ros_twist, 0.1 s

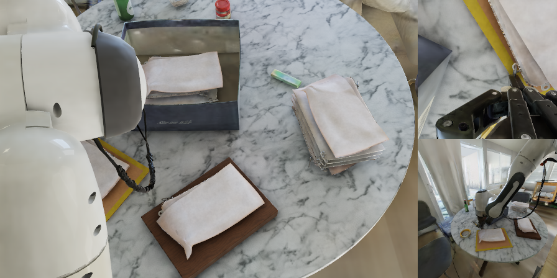R 584 224 26, 12 -1 -99, -42 91 -6, 1. Camera -10 -192 869, 55 10 -83, 5 -99 -9

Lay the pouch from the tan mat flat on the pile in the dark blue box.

twist: {linear: {x: 0.001, y: 0.002, z: 0.011}, angular: {x: 0.00, y: 0.00, z: 0.00}}
gripper: {position: 0.000}
